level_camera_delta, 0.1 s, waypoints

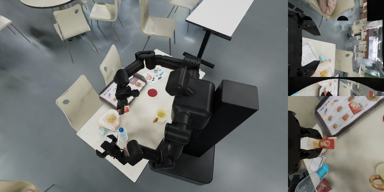R -188 1197 604, -24 97 -10, 37 0 -93, 42. L -298 1198 352, -67 59 45, 54 -2 84, 108. Camera 1312, 0 85 53, 100 0 0

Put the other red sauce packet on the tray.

R493499504500500500490
